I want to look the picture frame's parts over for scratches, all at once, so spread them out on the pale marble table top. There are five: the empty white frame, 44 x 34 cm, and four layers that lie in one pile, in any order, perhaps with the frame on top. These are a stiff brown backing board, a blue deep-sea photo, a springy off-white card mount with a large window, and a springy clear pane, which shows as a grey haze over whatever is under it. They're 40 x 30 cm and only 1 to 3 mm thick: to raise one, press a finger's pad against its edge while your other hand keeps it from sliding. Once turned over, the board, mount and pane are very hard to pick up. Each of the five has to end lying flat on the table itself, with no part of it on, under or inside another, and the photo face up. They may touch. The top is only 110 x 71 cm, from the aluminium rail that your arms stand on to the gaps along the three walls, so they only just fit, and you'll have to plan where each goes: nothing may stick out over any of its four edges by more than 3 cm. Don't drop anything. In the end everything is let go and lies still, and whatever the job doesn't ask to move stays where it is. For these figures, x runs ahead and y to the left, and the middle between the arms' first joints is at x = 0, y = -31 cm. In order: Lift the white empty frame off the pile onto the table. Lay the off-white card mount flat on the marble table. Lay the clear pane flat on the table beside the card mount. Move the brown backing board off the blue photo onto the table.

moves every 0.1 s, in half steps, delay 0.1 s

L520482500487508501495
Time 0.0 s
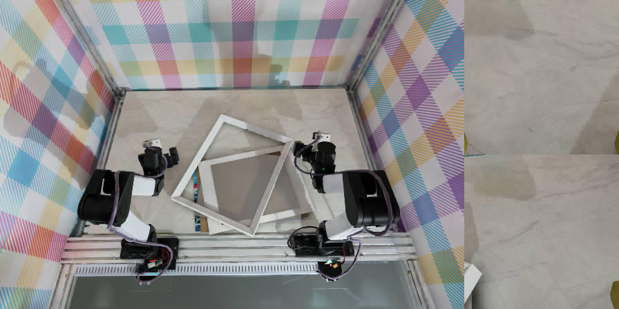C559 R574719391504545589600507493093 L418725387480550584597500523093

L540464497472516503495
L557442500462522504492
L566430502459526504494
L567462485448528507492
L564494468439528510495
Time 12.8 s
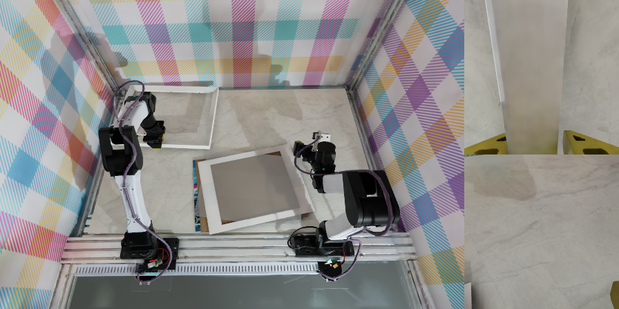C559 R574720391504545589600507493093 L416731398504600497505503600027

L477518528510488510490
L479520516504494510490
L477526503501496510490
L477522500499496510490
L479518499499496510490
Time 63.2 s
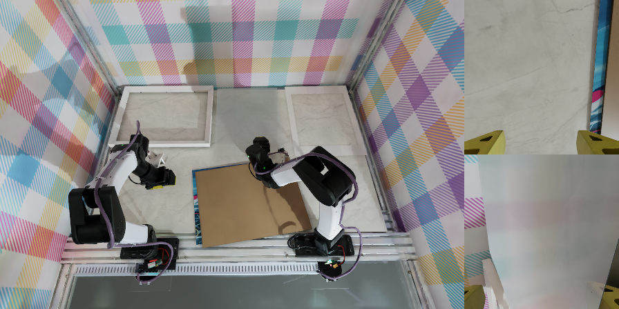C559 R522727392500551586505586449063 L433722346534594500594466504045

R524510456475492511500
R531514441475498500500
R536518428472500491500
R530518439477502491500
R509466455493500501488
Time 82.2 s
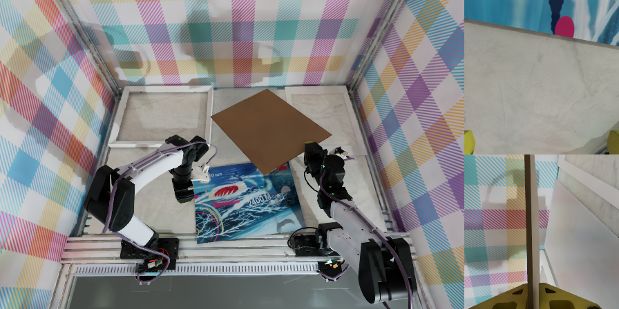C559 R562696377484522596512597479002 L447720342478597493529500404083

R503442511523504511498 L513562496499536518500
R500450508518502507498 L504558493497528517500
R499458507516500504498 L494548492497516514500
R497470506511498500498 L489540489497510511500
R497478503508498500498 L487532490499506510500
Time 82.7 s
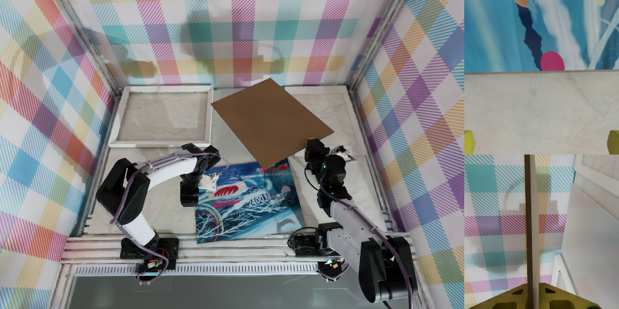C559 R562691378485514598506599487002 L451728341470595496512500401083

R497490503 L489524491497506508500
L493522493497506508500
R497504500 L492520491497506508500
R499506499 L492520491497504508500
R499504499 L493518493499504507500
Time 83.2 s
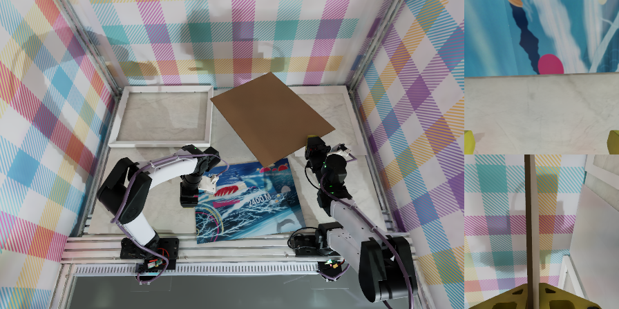C559 R562688379485511598506599490002 L450729341470595496511499401083

R500506500 L493516493499504507500
R500504500 L494510494
R500504500 L496504499
hold
R500504500
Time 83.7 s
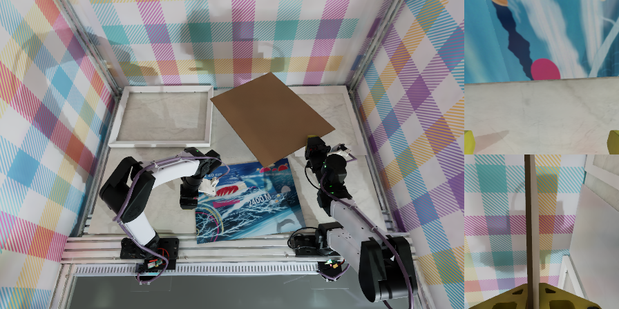C559 R562688379485511598506599490002 L449731340467594496509499400083

hold
R499504499
R499504499
R499504499
R500504500
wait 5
L506514506501500499500
L511528511503500497500
L511534511
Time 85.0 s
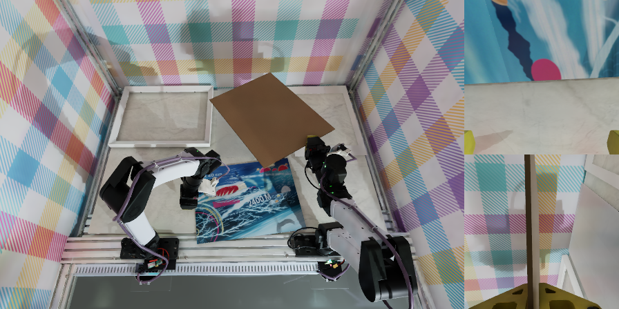C559 R562688379485511598506599490002 L449732340466594496508499400083

L510530510
L506522506
L503518500501500499500
L499512496499498501500
L497506494
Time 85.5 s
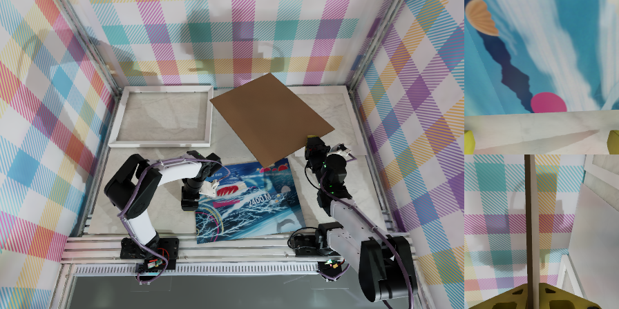C559 R562688379485511598506599490002 L449737340466594496508499400083

L518506504497498503500
L538504516496500501500
L557504526496502501500
L573504534
L578504533499502493500
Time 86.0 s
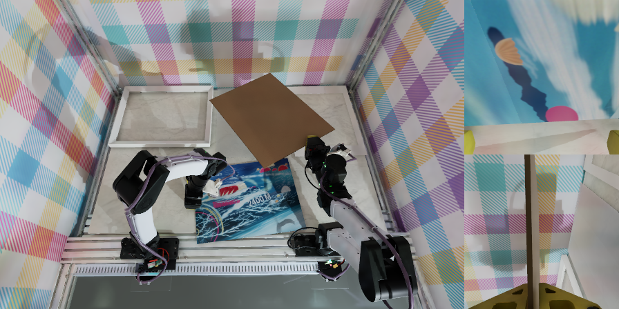C559 R562689379485511598506599490002 L453736343461592496506499400083

L578504530496500493500
L582506531497500492500
L582508531499500490500
L564508519499500490500
L538506504496498493500
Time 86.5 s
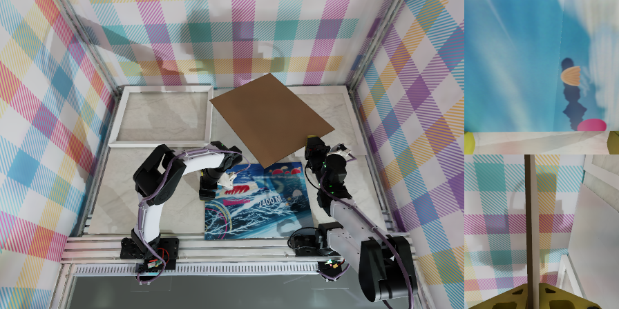C559 R562689379485511598506599490002 L465737351462592500502500400083

L518506493493498496500
L500488489492498497500
L486472486490498499500
L480454491494496494500
L477436494499496490500
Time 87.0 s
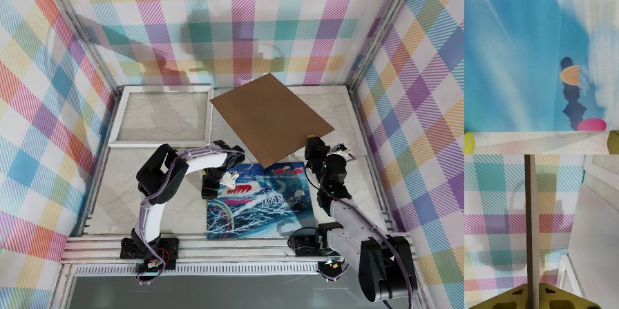C559 R562689379485511598506599490002 L466736352462592499501500400083

L480438497501494490500
L486450494499496493500
L492472489496498496500
L493482487494498497500
L494482489494496497500
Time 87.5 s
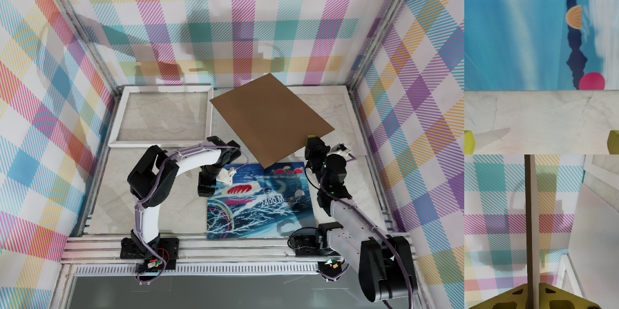C559 R562689379485511598506599490002 L465731353465594501502501400083

L494482489494496497500
L496482490
L499484496
L501488499
L504494501
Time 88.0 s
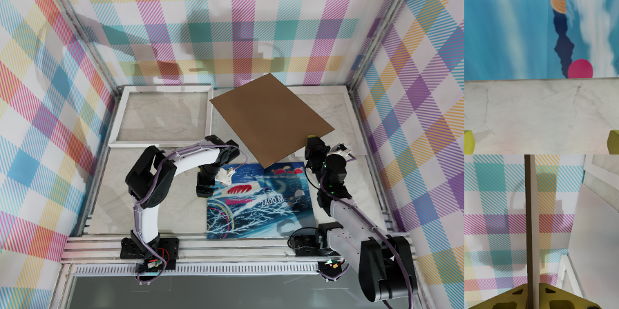C559 R562689379485511598506599490002 L464729351465594498503499400083

L503498503
L504500504
L504500504
L503500506
L503500506
L504500504
L504500504
L504500504
hold
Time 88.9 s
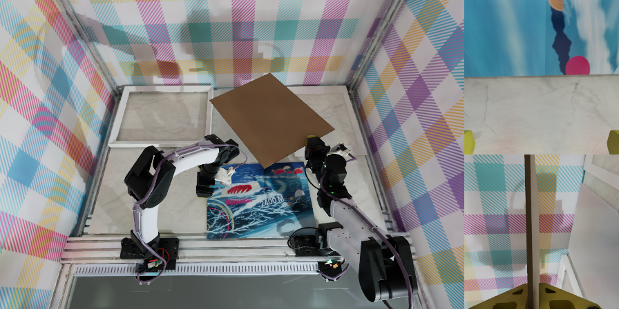C559 R562689379485511598506599490002 L464728351466594497503498400083

hold
hold
hold
L528506489501500487500
L558510479501502476500
L564510476501500473500
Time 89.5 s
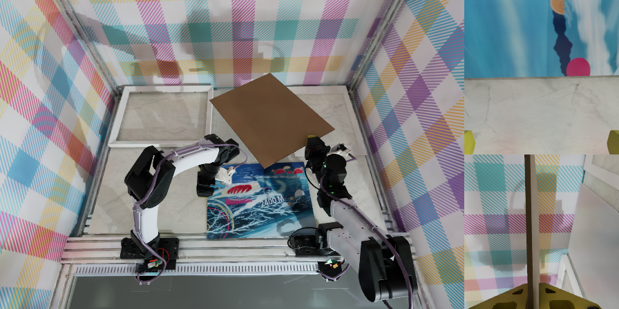C559 R562689379485511598506599490002 L465728351467594497504498400083

L581512470503502463500
L588512466503500460500
L579514469503498463500
L589518479504498459500
L588522486506498458500
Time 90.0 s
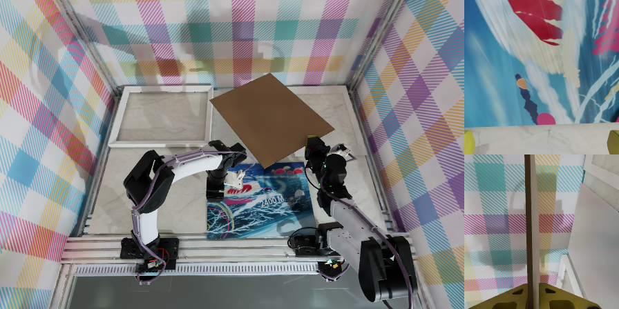C559 R562689379485511598506599490002 L477730346484599498502498400083

L574518492507498465500
L554520494506500475500
L537524494504500482500
L523528494503500486500
L518532493501500490500
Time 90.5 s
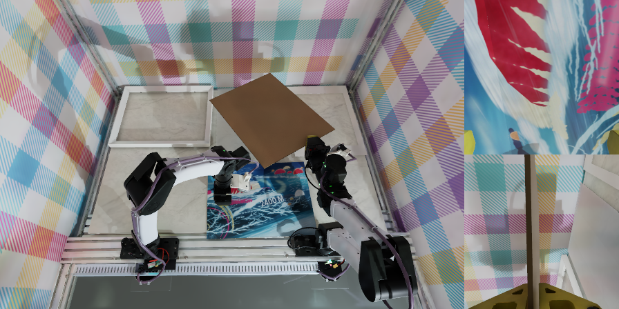C559 R562689379485511598506599490002 L485733344497600499502499400083

L514530492501500493500
L510532490499500496500
L506530489
L506526489497502497500
L507524496
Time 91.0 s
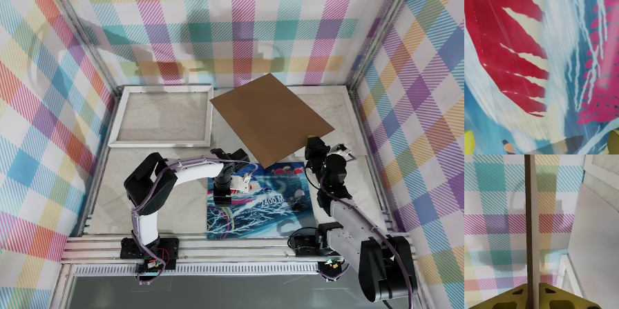C559 R562689379485511598506599490002 L485735344498600500503500400083

L508524503
L508524506
L510522510
L511522514
L513520521
L513518518
L513518513
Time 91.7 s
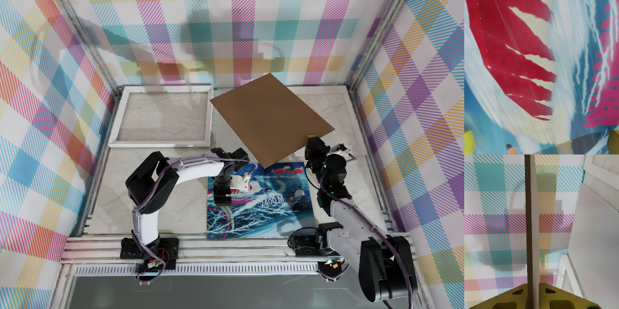C559 R562689379485511598506599490002 L485736345498600499503499400083

L511518506
L511518506
L511518506
L511518506
L510516504
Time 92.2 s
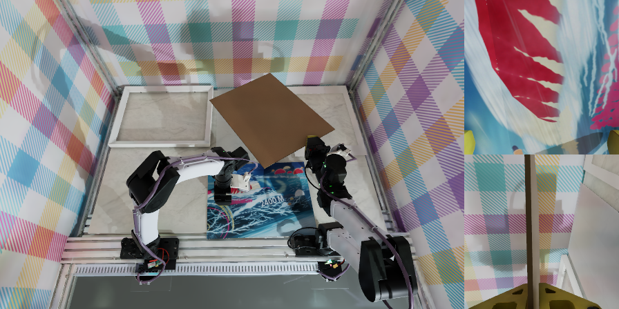C559 R562689379485511598506599490002 L486736346498600499502499400083

L507516501
L504516499
L503516497
L501514496
L501514496
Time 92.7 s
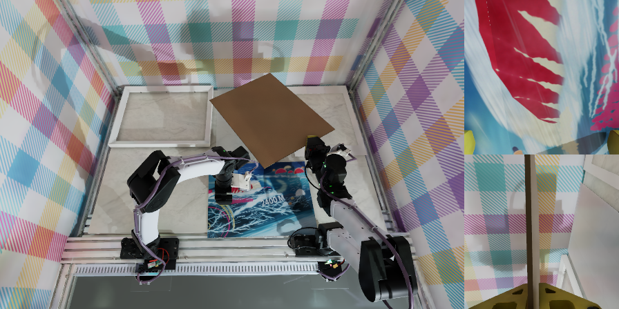C559 R562689379485511598506599490002 L486736347499600500502500400083

L500514497
L499514501
L499514507
L497514508
L496516510
L496514510
L494514511
L494514506
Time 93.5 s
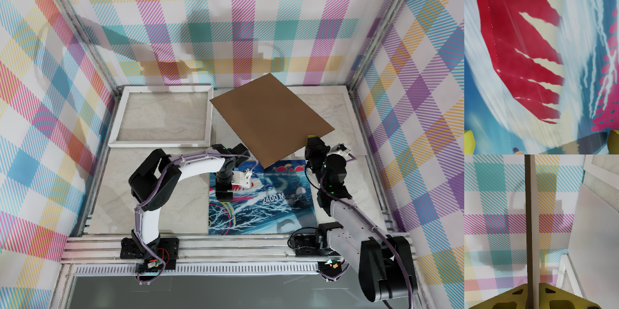C559 R562689379485511598506599490002 L488736350501600500501500400083

L492514500
L492514494
L492514494
L492514494
L492514494
L492514494
L492514494
L479494482491500511500
L468474470484500518500
L470444482490494513500
L477414494497488506500
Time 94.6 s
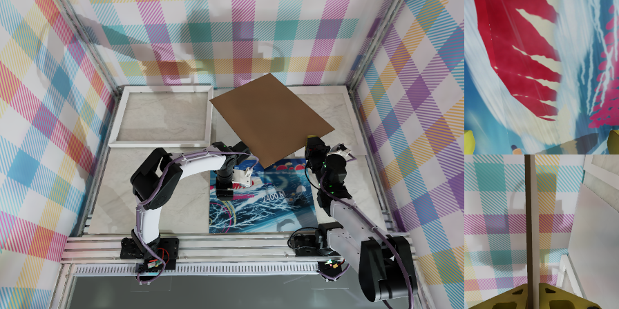C559 R562689379485511598506599490002 L487735350499600498501498400083

L458392497506474497494
L432372494511462492494
L415360488516452487490
L408370481517448486493
L411394479514448489494
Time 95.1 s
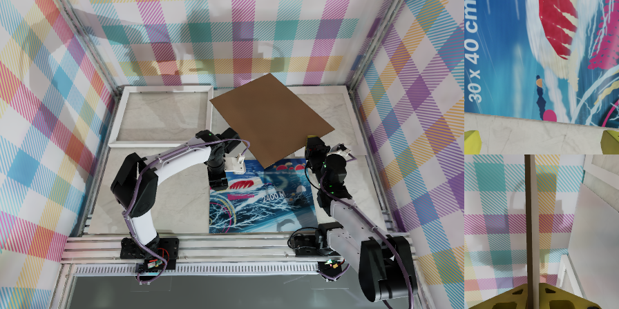C559 R562689379485511598506599490002 L481716353507600506518504402074

L417412479513450490500
R487500496500492500498 L419426481513450490500
R475500494499484499498 L419434481516448490500
R453498487500468500498 L419440481516446490500
R435494480501456499498 L421442483516444490500
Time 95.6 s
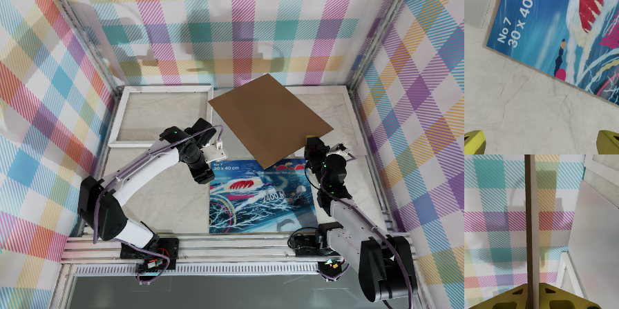C559 R561689379482512598506599489002 L469700353515597518546510412070

R422490476504448499498 L421444486517444489500
R414488473504444499498 L421446486517442489500
R414488473506442500498 L419448484517442489500
R411486473507440499498 L421446486518442490500
R410482474508438500498 L421448486518442490500
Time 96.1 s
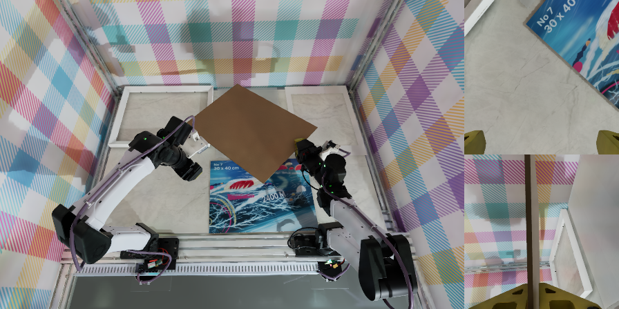C559 R549690375455513589508599490002 L457689352517593532572510431070

R408472473511438500498 L422448487517442489500
R408466473514438500498 L421448489518442487500
R410468472513438501498 L422444490521442487500
R415474477511444500498 L424438491523442486500
R419480481510448501498 L426434491523442486500
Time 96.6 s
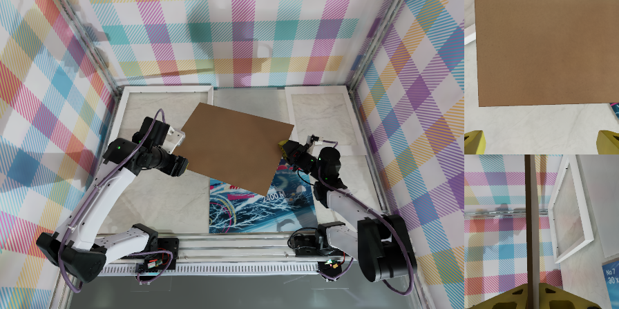C559 R534690372428513568510599493002 L445681352513588545590508458070

R415482488508456500498 L425430493525442486500
R411484493507464501498 L425426493527442485500
R398486494507474501498 L432432491525450489500
R390488497507480501498 L441438491524456490500
R380494498503488500498 L455450491520468494500
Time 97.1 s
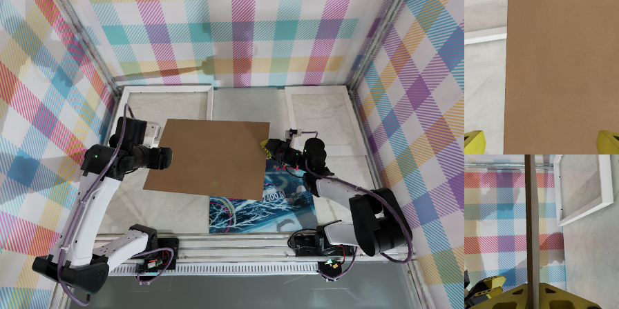C559 R516689370413511548511599497002 L434671353506583556599501488070

R373496503501496501498 L462458490517474497500
R368500504500502500498 L472466489516480499500
R367504505499504499498 L477470489514484500500
R370508508497506497498 L480472489513486501500
R371510510499508496498 L482474490513488501500
